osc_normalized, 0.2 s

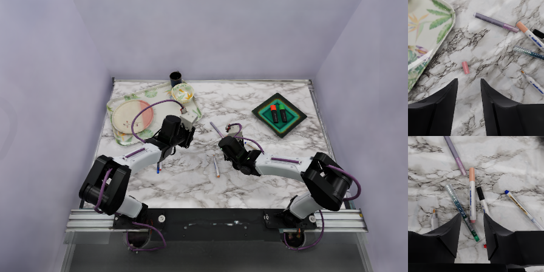R 289 -81 70, 79 5 -61, 15 -98 10, 38. L 343 114 93, 68 -46 -57, -56 -83 0, 36. Camera -160 54 966, 50 -1 -87, 0 -100 1

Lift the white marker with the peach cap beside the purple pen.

[0.059, -0.058, -0.081, 0.008, 0.002, 0.014, 0.00, -0.096, -0.007, 0.006, -0.008, -0.001, -0.221, 0.00]
